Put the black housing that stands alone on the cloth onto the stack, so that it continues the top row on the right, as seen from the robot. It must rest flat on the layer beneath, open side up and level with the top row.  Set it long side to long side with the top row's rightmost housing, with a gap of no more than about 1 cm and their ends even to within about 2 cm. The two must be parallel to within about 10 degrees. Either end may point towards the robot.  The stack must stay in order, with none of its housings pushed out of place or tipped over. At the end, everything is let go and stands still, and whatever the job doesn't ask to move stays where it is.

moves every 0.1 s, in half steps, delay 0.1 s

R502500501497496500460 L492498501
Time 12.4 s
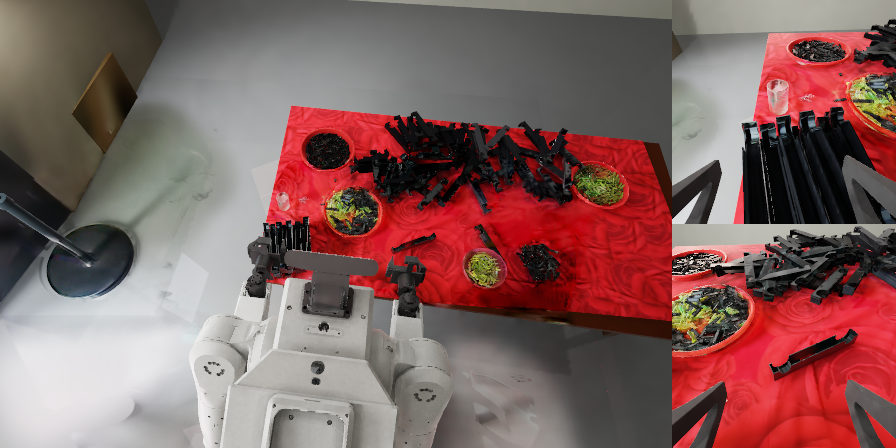C563 R567832383510539592599502488089e542818226 L444827399509534593599501489089e431818240

R500498503497492500460 L480494502
R505500509496480499460 L458490504
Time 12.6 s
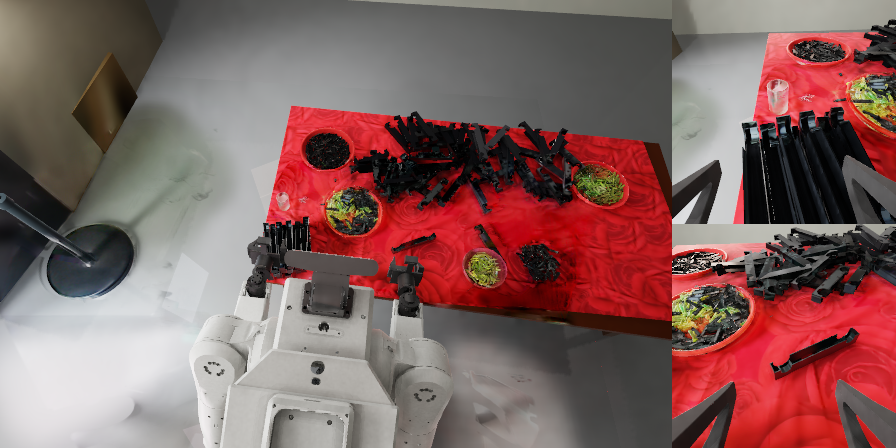C563 R567832383509540591599503489064e543818227 L443827399509534593599501490089e430818240

R511500514493472499462 L442488504
R519500518488466495478 L434484505
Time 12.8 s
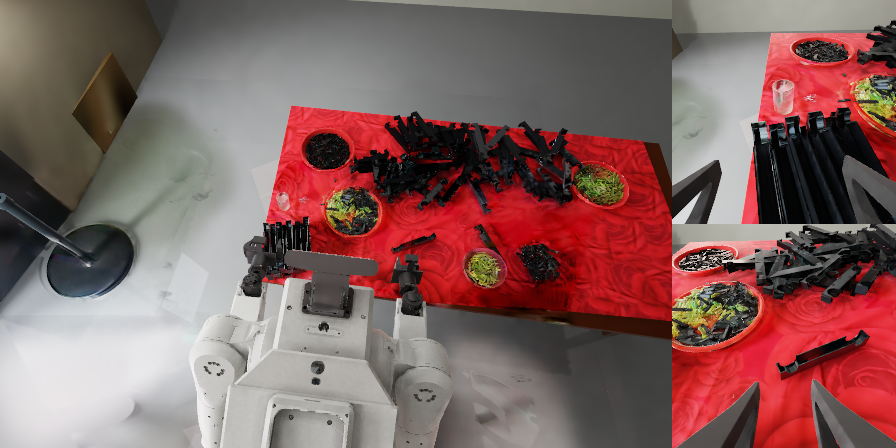C563 R566832384501542591600504497031e548818228 L439826400509534593599501490089e429818241

R516498521488462495493 L437484505
R515498523487460494500 L438484503
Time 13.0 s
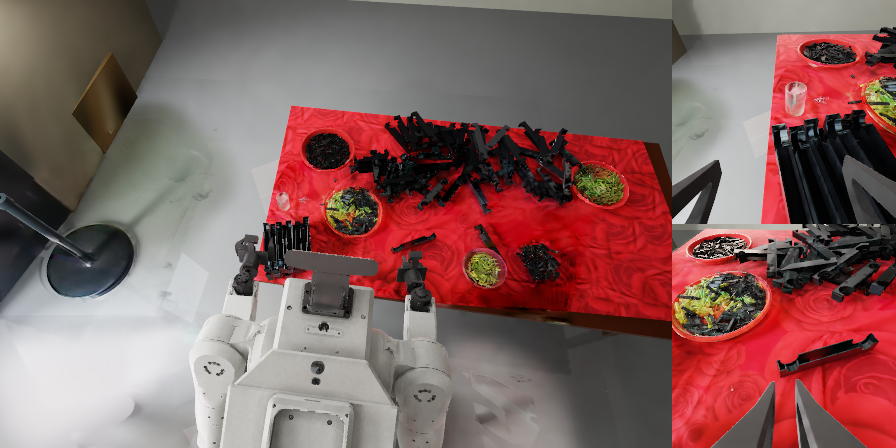C563 R568833386490545589600503509015e559819231 L432825400509534593600501490089e425818241

R522500523488460493500 L439484505
R522500523488458493500e644474551 L456488503
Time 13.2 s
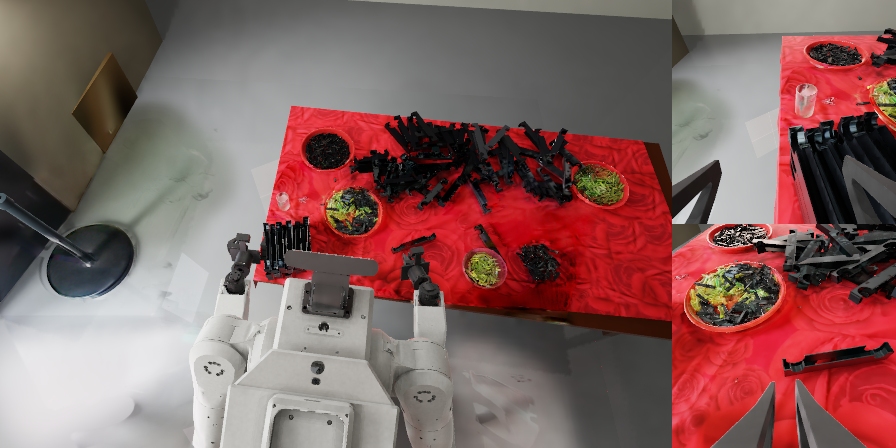C563 R569833389477550583597503525015e573818236 L424823401509534594600501490089e422817242

R523502522486456491500e645464557 L472494503
R523504522486454489500e647456566 L489498501
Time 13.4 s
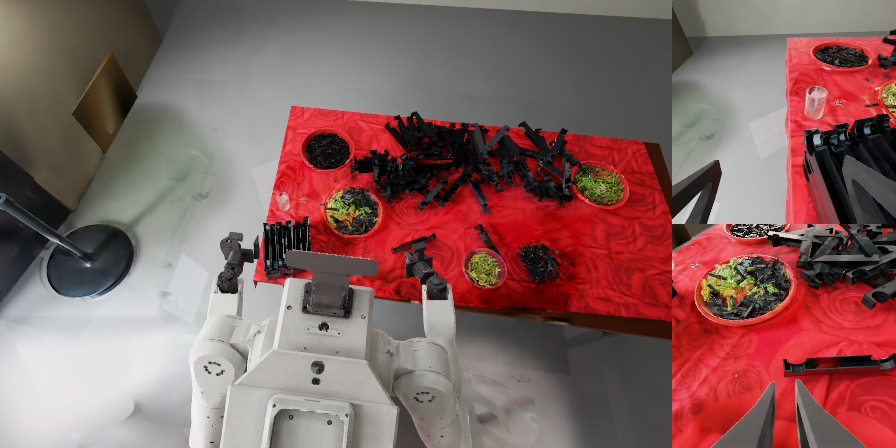C563 R570833390470553580594503533015e581817239 L420822401508534594600501490089e420817242

R522504523485452487500e647448573
R524504525485450487500e642440582
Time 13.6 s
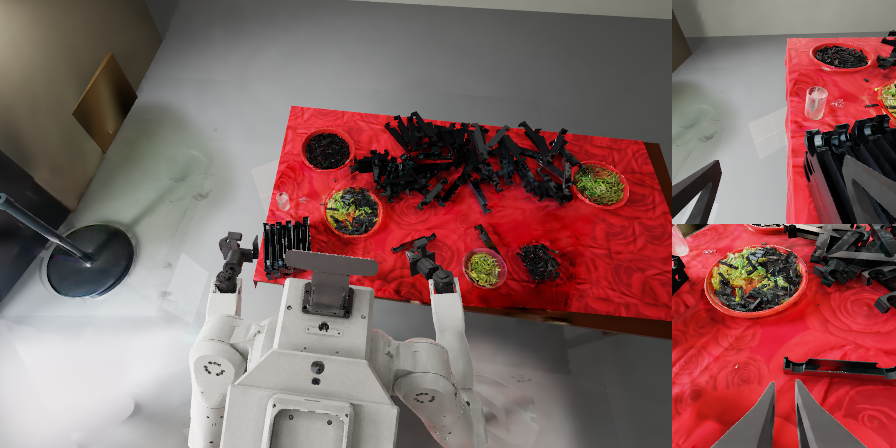C563 R571834392462556573589502545015e592814244 L420822401509534594599501490089e420817242

R527502527486448486500e637434591
R531502528487446484500e628428597
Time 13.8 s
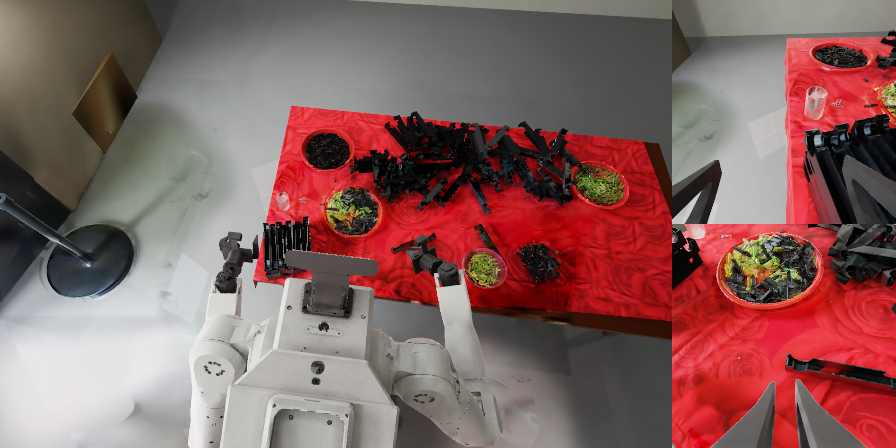C563 R572835393454561565583503556015e602810250 L420822401509534594599501490089e420817242

R533502529488446483500e615428599
R537500530490448481500e598430601
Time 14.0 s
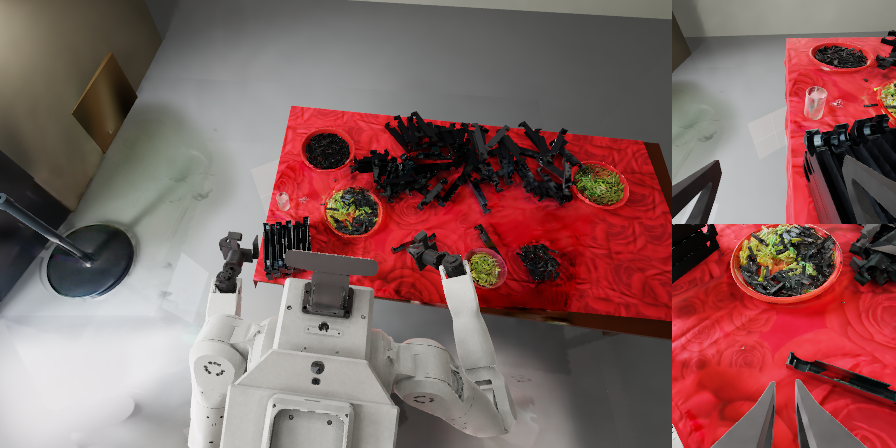C563 R573836395445565552571503570015e613804259 L420822401509534594599501490089e419817242

R537500530490450481500e578438597
R534498528492456481500e560446591
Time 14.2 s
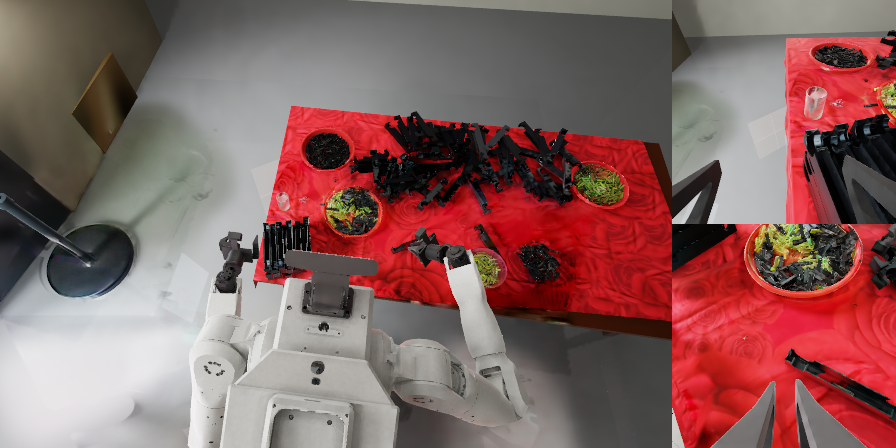C563 R575837397441569542560503580015e619799267 L420822401509534594599501490089e419817242

R528498523496466486500e541460567
R526500522496464486500e532466565
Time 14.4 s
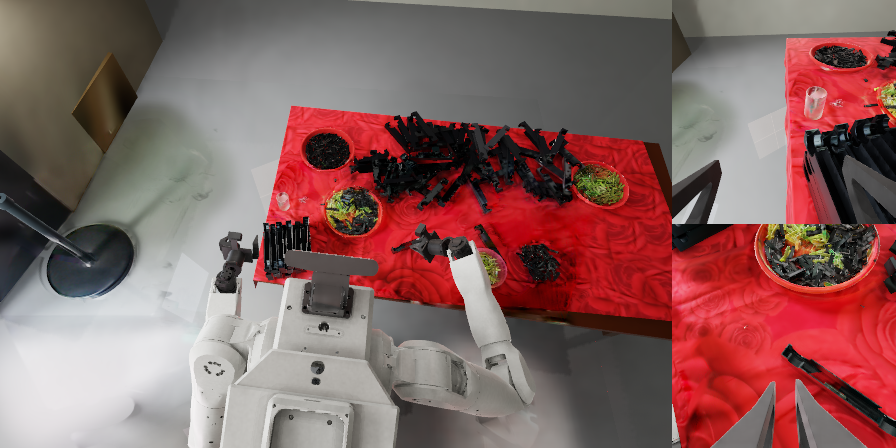C563 R576837399440572535552502585015e622797272 L420822401509534594599501490089e419817242

R527500524497464485500
R519498524499466486500
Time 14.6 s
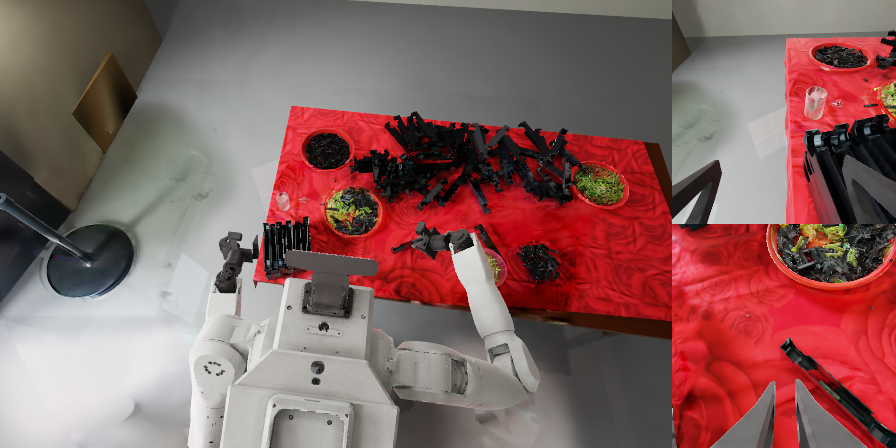C563 R578838400439575526542502591015e625794279 L420822401509534594599501490089e419817242

R515496520499476492500
R518498520499474489500
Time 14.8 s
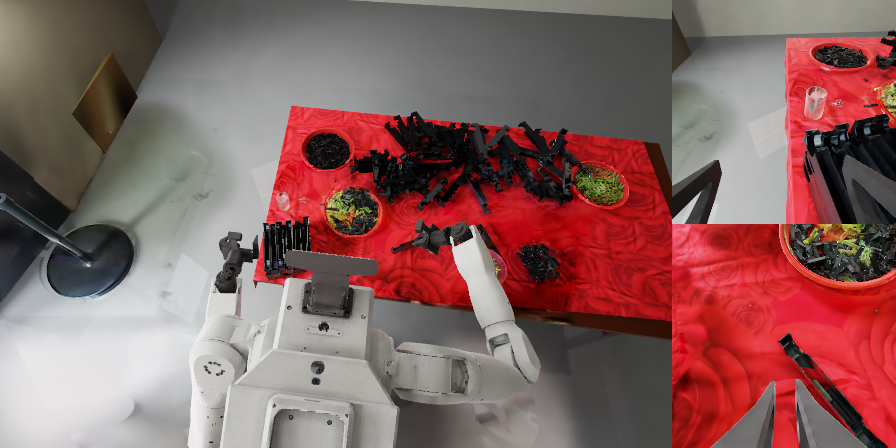C563 R579838403440578518530501595015e626791286 L420822401509534594599501490089e419817242

R517506517499464486500
R515512520499460486500
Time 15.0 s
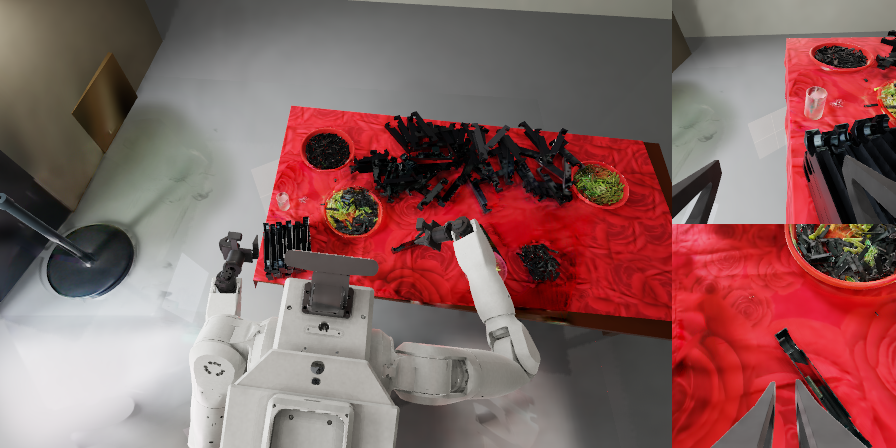C563 R581840403443582509518502598015e626790291 L420822401509534594599501490089e419817242

R518504528501462486500
R517506530503462487500
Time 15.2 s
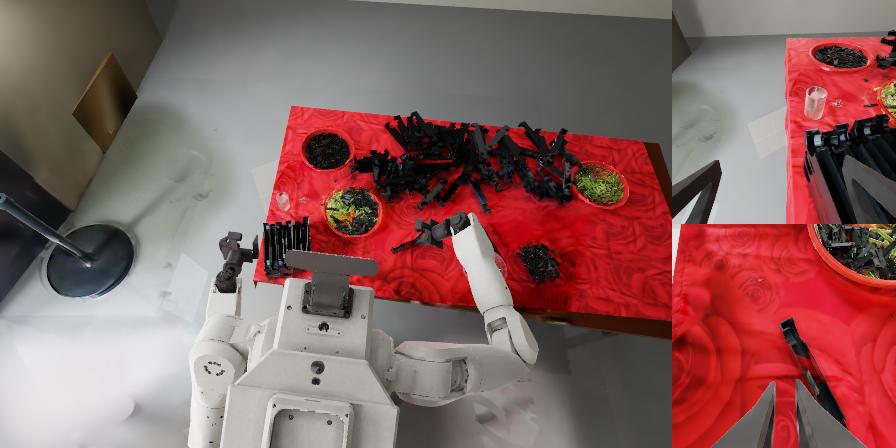C563 R583841406446584502504501600015e625789297 L420822401509534594599501490089e419817242

R513512526503462487500
R511524527503462487500
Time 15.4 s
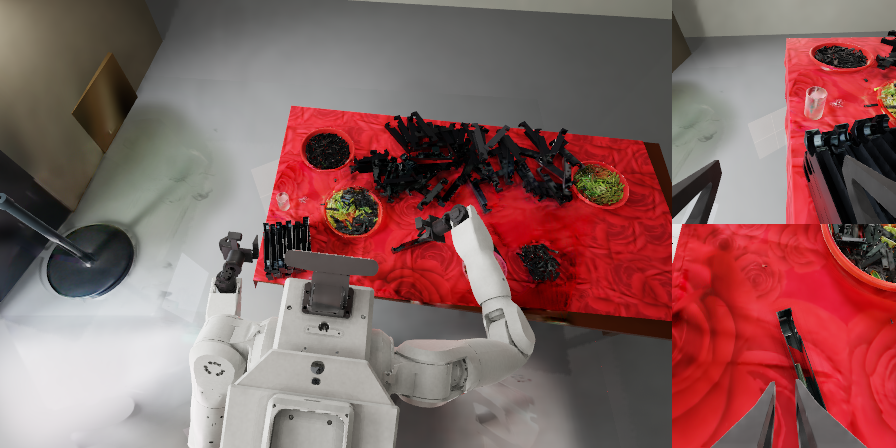C563 R585841408449586497494500600015e624788302 L420822401509534594599501490089e419817242

R510532526503460487500e487482560
R505548522502466488500e488486552
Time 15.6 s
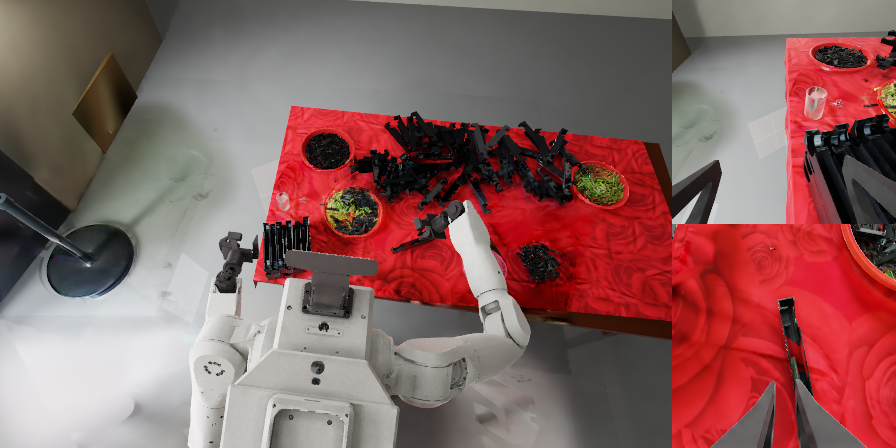C563 R586846410456589490477500597015e622788309 L420822401509534594599501490089e419817242

R506556521505470488500
R502548517505484494500
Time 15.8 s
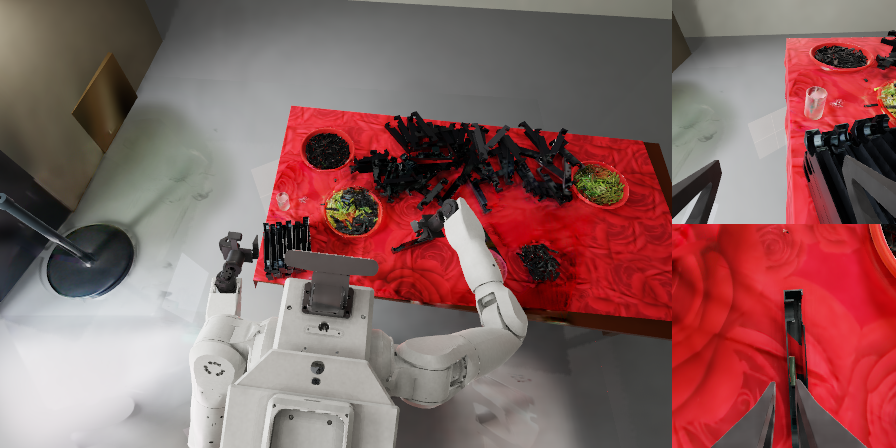C563 R586850412460591486469500595015e621787312 L420822401509534594599501490089e419817242

R490538502
R494524495
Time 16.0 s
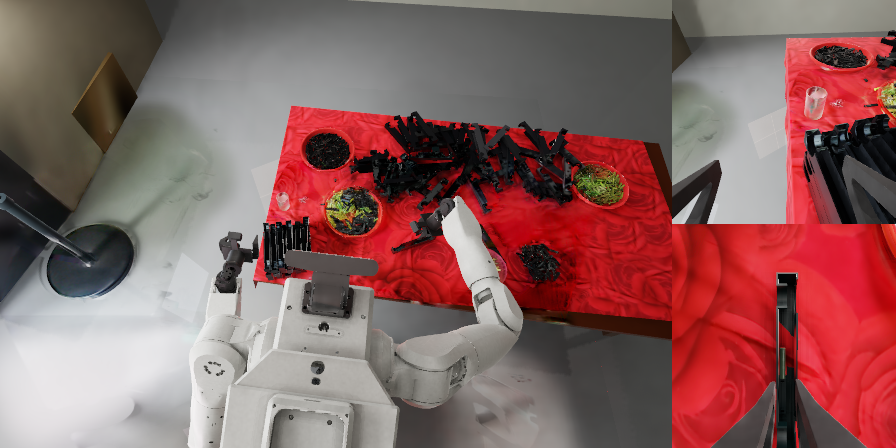C563 R587853415462592487465499594015e619787315 L420822401509534594599501490089e419817242

R499514492e504496501
R501508493e506492499
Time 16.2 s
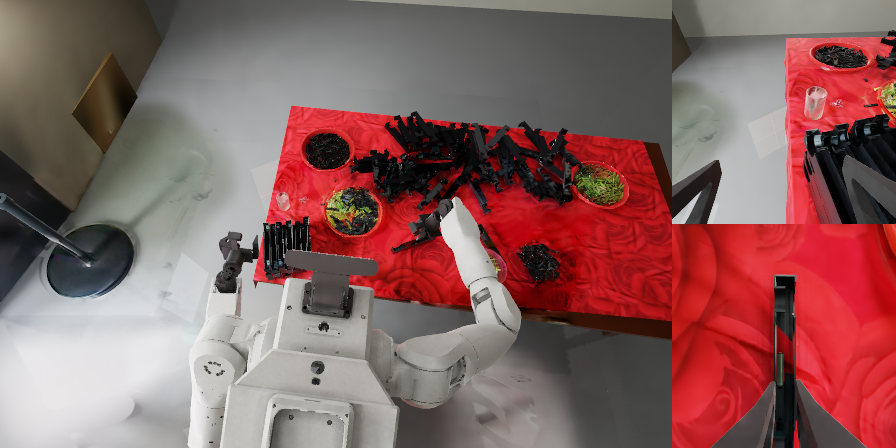C563 R586855414462591487465499594015e618788315 L420822401509534594599501490089e419817242

R501506493
R507498498
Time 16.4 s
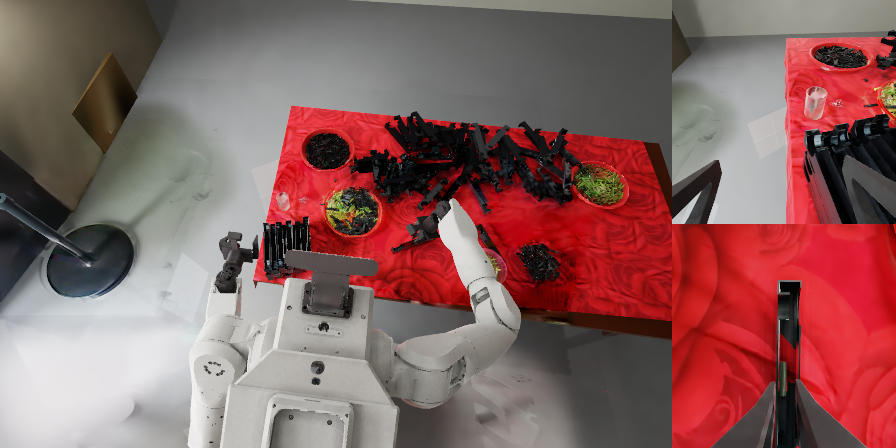C563 R584857413462591486464500593015e618788315 L420822401509534594599501490089e419817242

R507498498
R504504495
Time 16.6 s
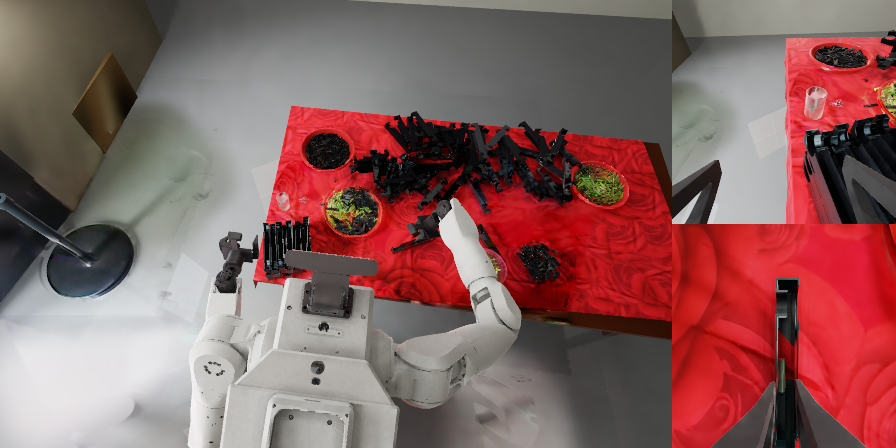C563 R585856414462591486465499594015e619788315 L420822401509534594599501490089e419817242

R499504494
R498502496
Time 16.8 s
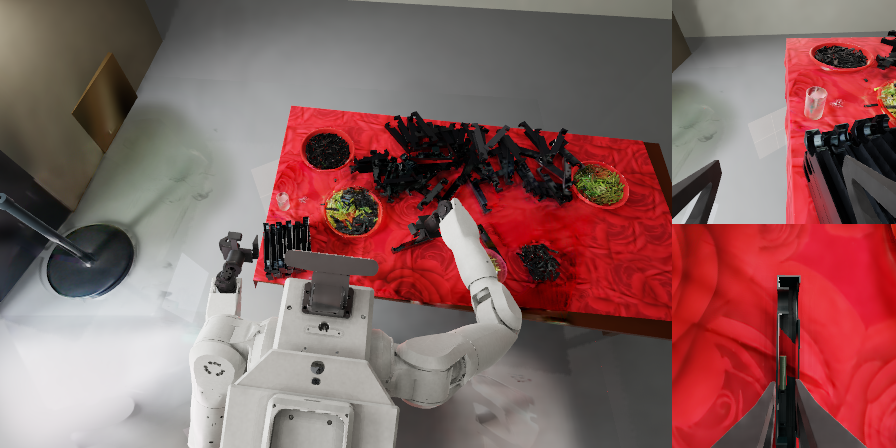C563 R586856413462591486464499593015e619787315 L420822401509534594599501490089e419817242

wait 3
R494510495
R490518490
R487528487
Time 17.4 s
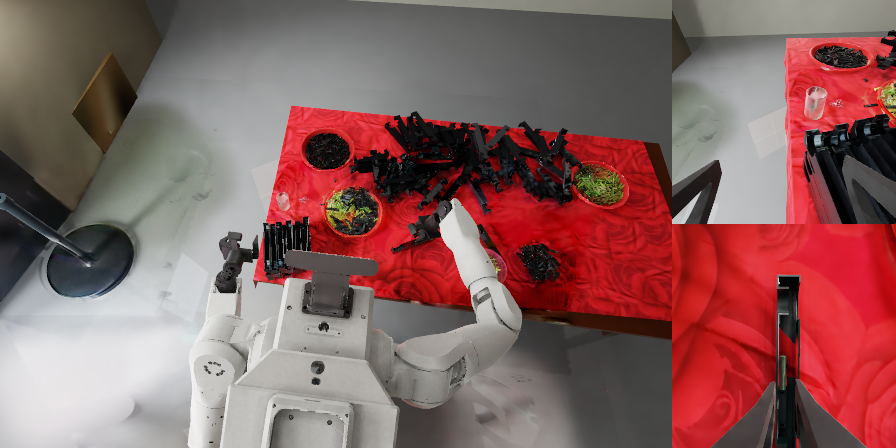C563 R585857413461591487465499594015e619788315 L420822401509534594599501490089e419817242

R490532487
R492526491
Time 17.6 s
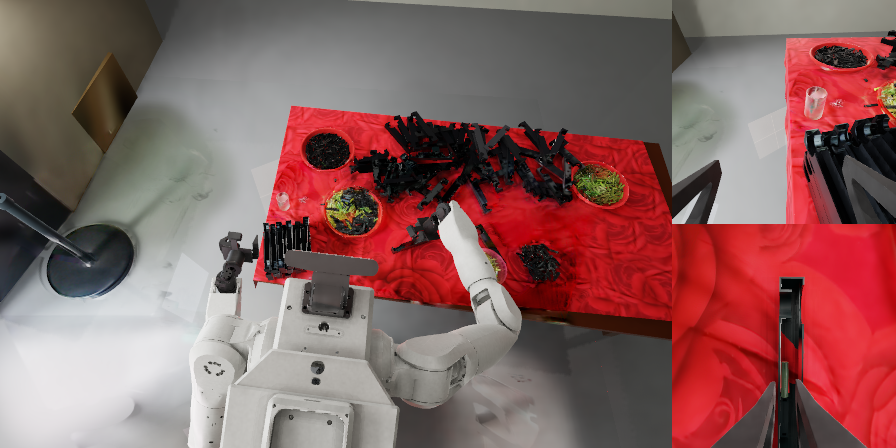C563 R584860412462591486464499593015e619788314 L420822401509534594599501490089e419817242

R495520496e502496504
R494518498e501496506
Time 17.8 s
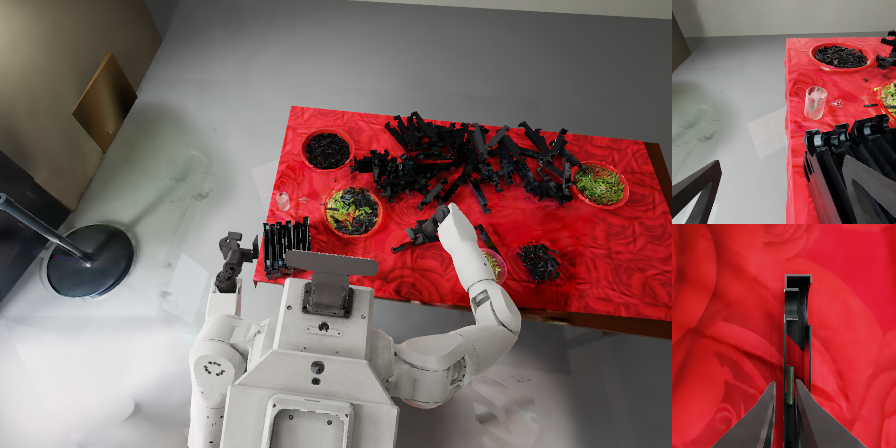C563 R584862411462592486465499594015e619789314 L420822401509534594599501490089e419817242

R498516499
R501508506
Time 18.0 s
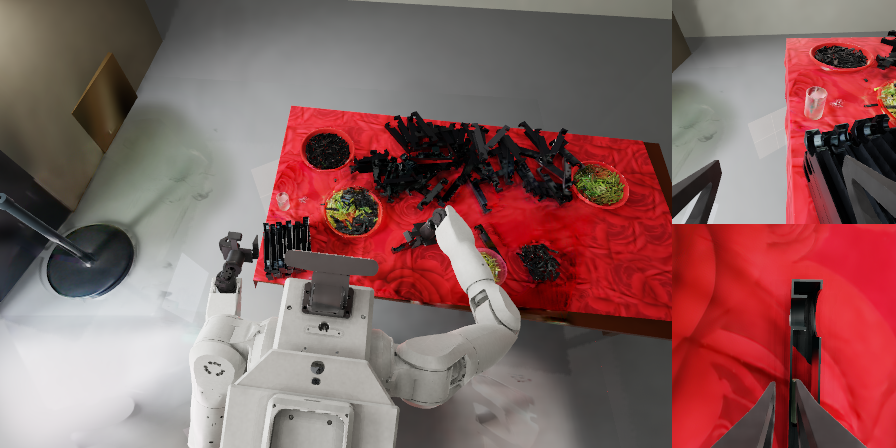C563 R583865410462591485464500593015e618789314 L420822401509534594599501490089e419817242

R499508504
R497510503
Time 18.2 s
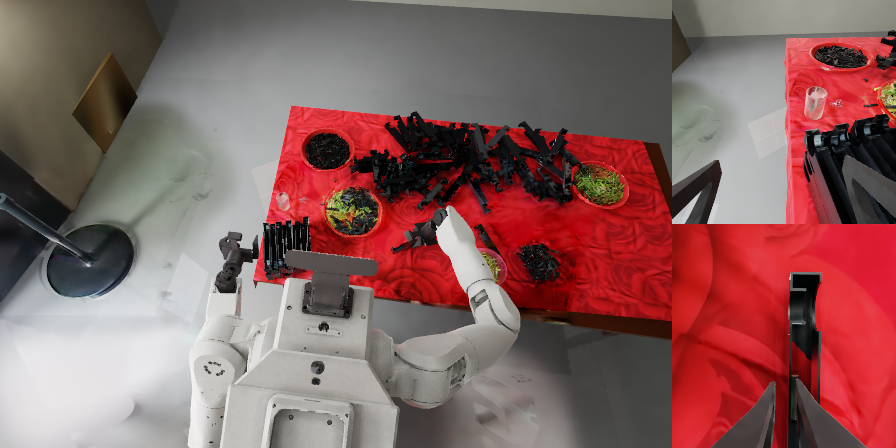C563 R584866410462591486464500593015e618789314 L420822401509534594599501490089e419817242

R496512502
R495508503
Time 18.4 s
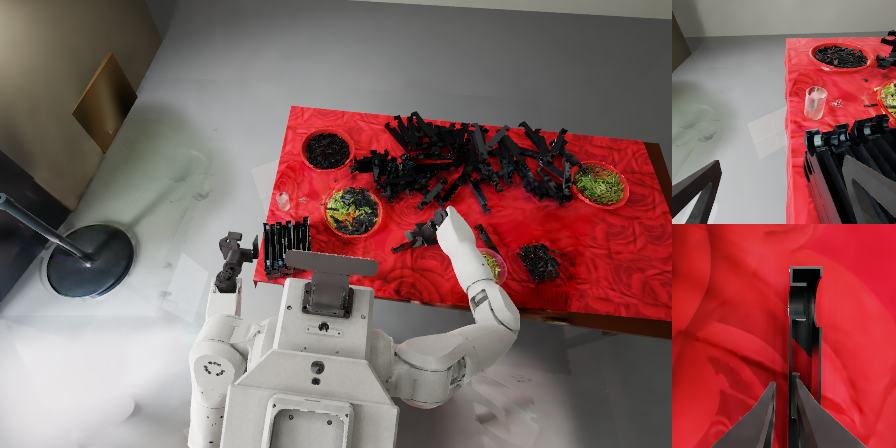C563 R584866410462591486465500594015e618789314 L420822401509534594599501490089e419817242

R494504501
R496502502
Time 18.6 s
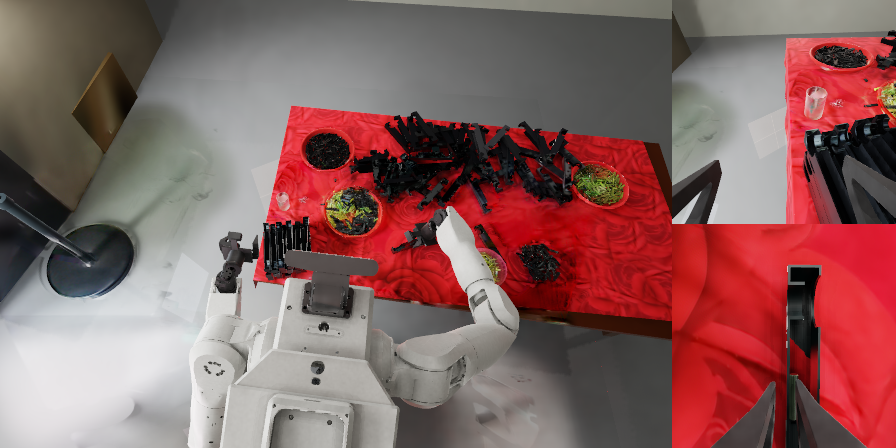C563 R584867411462591486465499594015e618789314 L420822401509534594599501490089e419817242

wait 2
R496500502
hold
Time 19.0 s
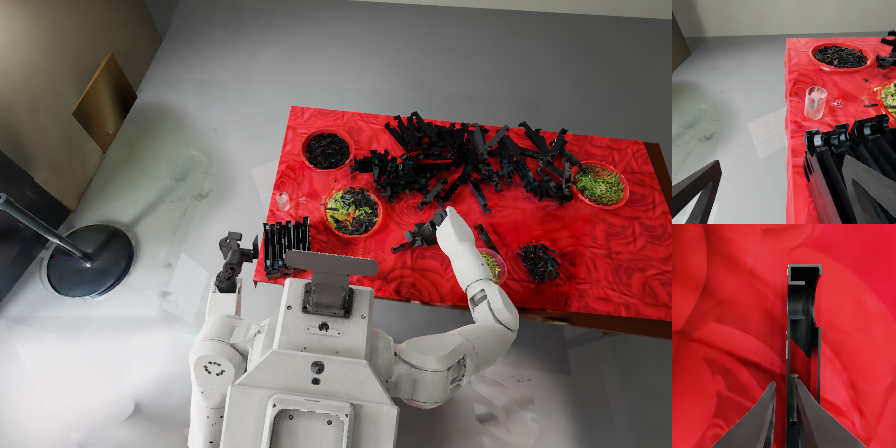C563 R584867411462591486465499594015e618789314 L420822401509534594599501490089e419817242

hold
hold
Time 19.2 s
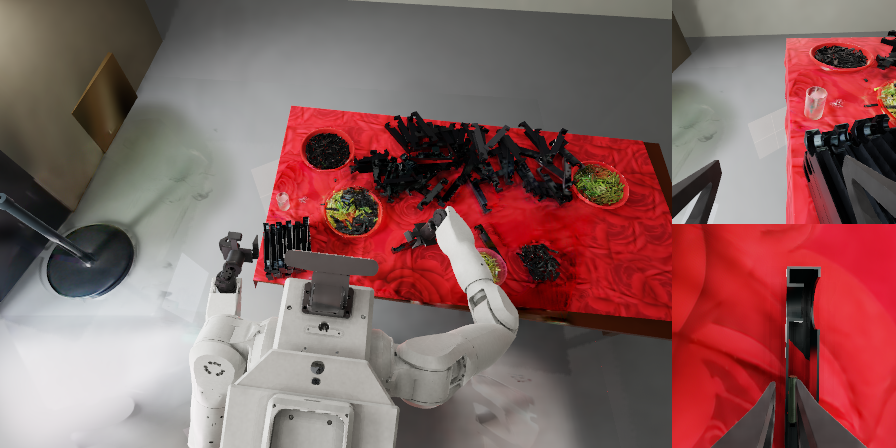C563 R584867411462591486464499593015e617789314 L420822401509534594599501490089e419817242

hold
R500500500500502500495
R500500500500502500495
R500500500500500500493
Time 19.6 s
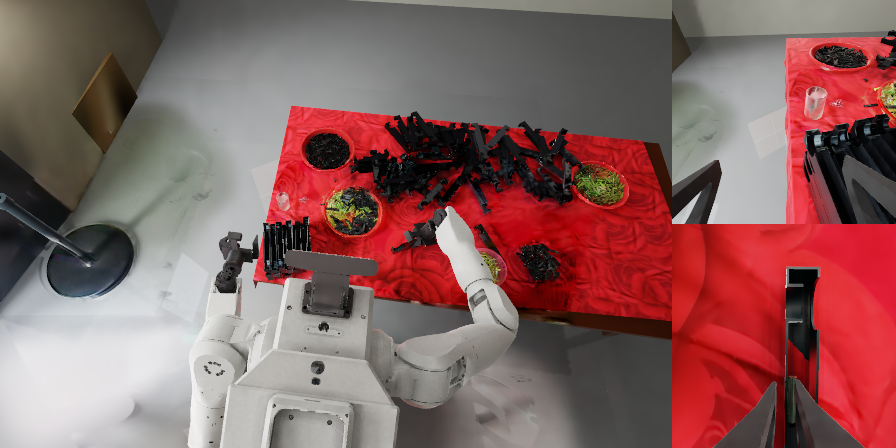C563 R584867411462591486465499593012e617789314 L420822401509534594599501490089e419817242

R500500500500500500494
R500500500500500500495
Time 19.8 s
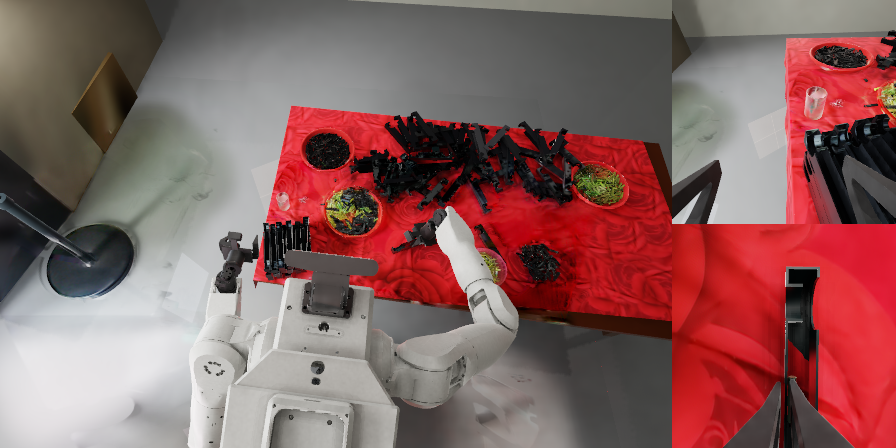C563 R584867411462591486465499594002e617789314 L420822401509534594599501490089e419817242

hold
hold
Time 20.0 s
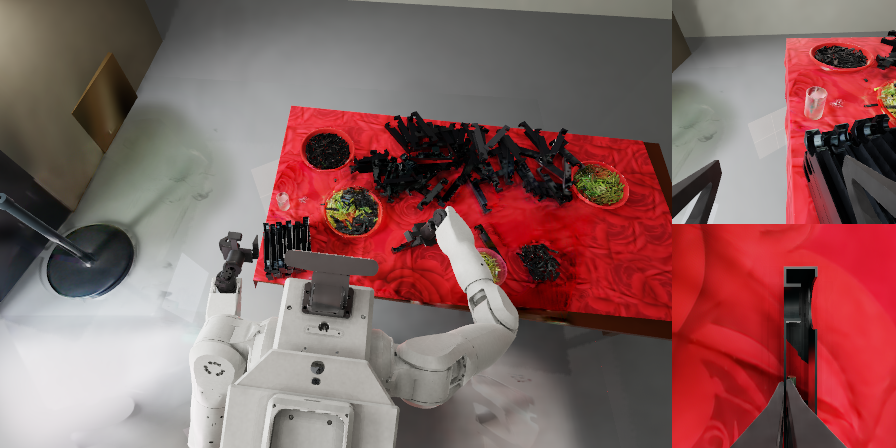C563 R584867411462591486465499593002e617789314 L420822401509534594599501490089e419817242

hold
R500488500500500500505
R498478499
R494458498
R494440498
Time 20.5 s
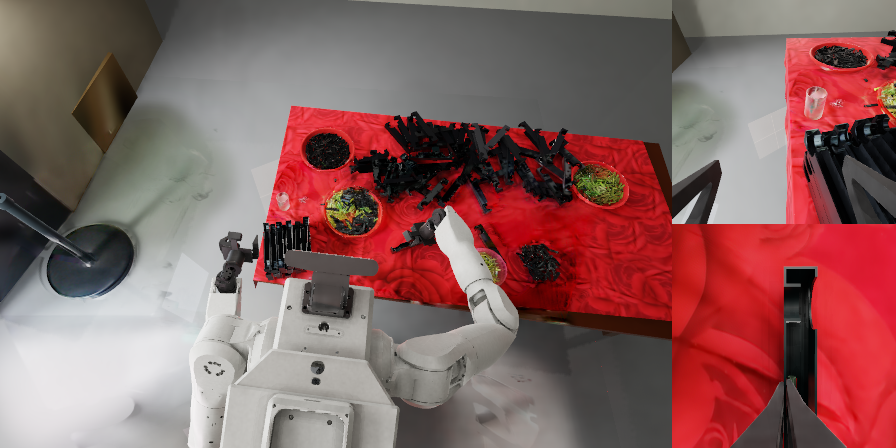C563 R581864410462591486464499593002e618789314 L420822401509534594599501490089e419817242

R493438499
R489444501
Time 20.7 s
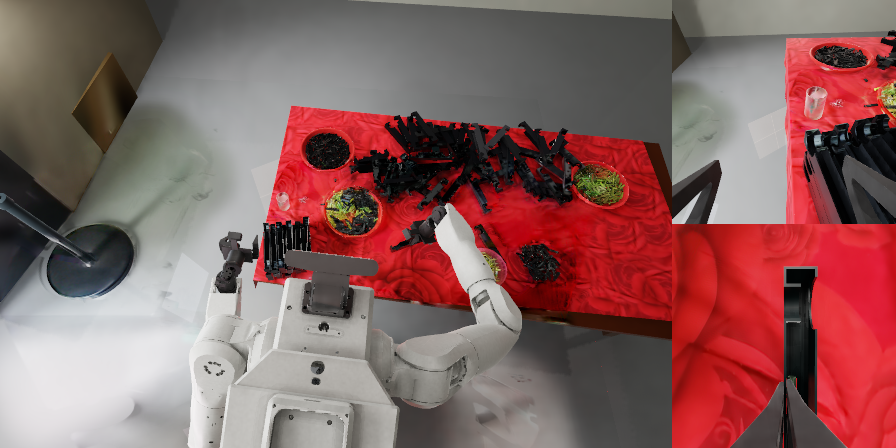C563 R581860410462591486464499593002e620788314 L420822401509534594599501490089e419817242

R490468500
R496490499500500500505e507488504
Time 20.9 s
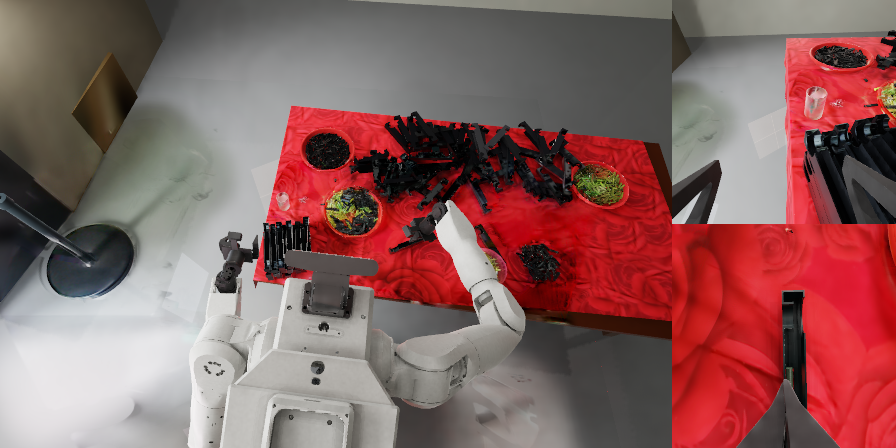C563 R579854411461591487464498593000e621786313 L420822401509534594599501490089e419817242

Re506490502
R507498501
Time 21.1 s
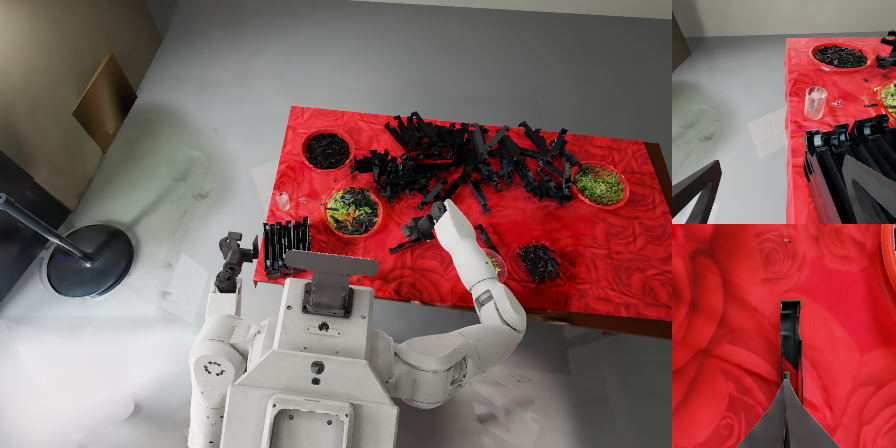C563 R578854410462591486463499593000e621786314 L420822401509534594599501490089e419817242

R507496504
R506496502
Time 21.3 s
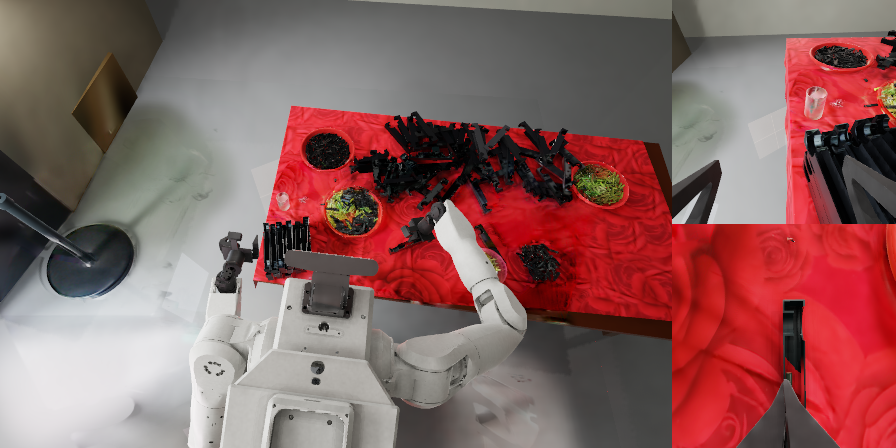C563 R578854410462591486463499593000e622785314 L420822401509534594599501490089e419817242

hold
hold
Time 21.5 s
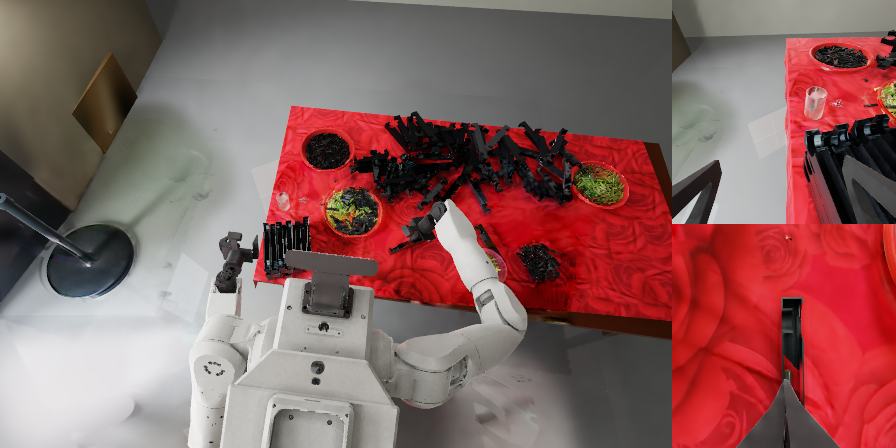C563 R579854410462591486464499593000e622785314 L420822401509534594599501490089e419817242

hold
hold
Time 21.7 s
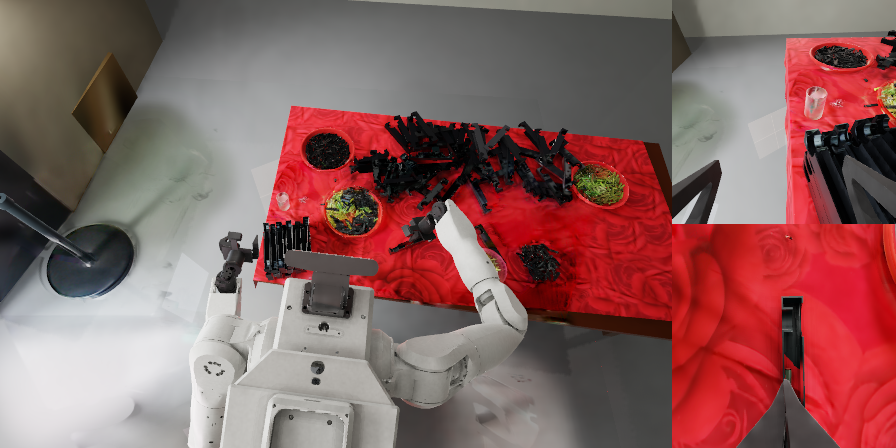C563 R579854411462591486464499593000e622785314 L420822401509534594599501490089e419817242

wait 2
R504508501500498500516
R509516502500496500516
R507524501500496500511
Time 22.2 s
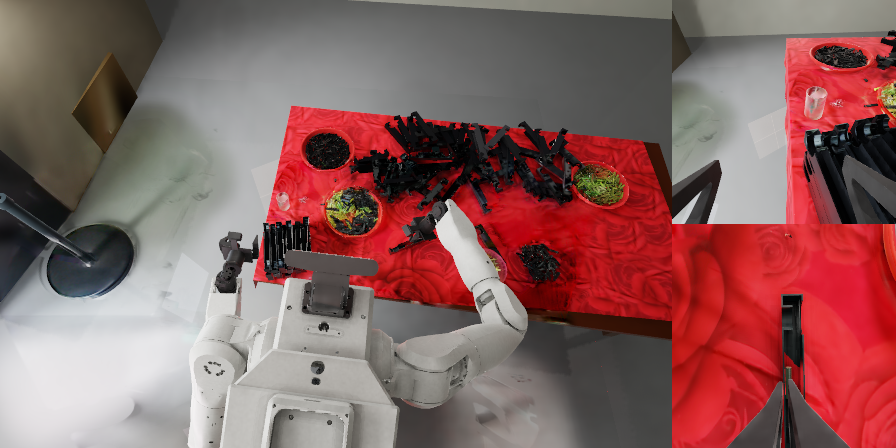C563 R581855411462591486464499593013e622785314 L420822401509534594599501490089e419817242

R503530500
R494524501
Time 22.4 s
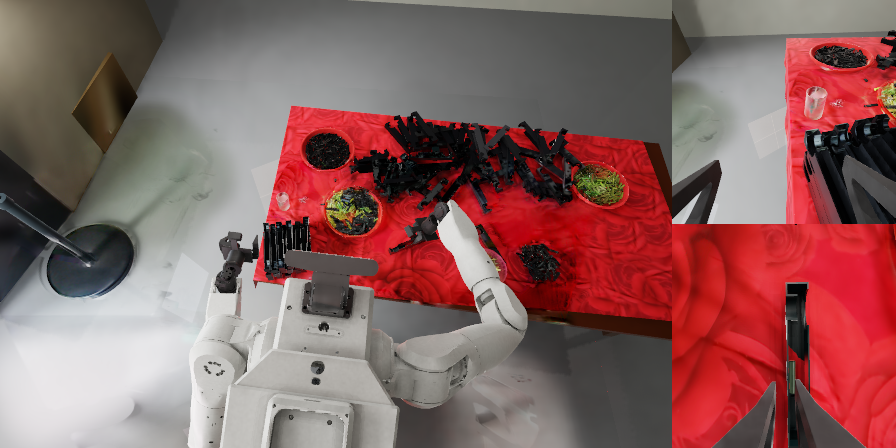C563 R582857411462592486464499593014e621785314 L420822401509534594599501490089e419817242

R493518499
R493508499e501494508
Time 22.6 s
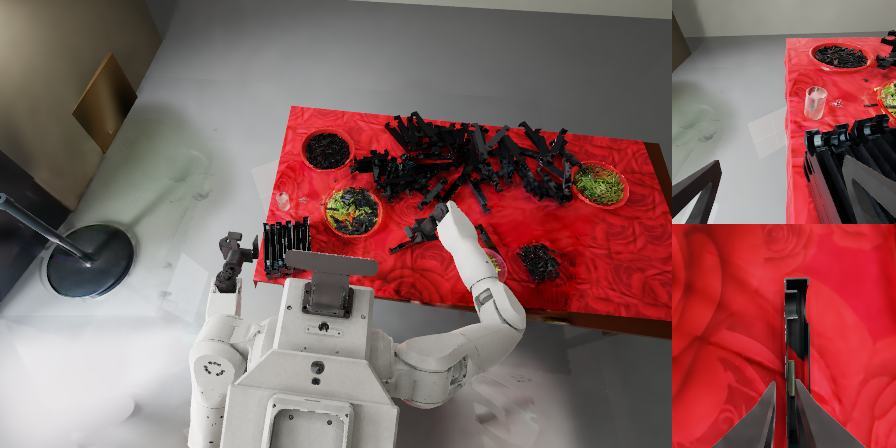C563 R582858411462591486464499593014e621786314 L420822401509534594599501490089e419817242

R496506499e502492507
hold
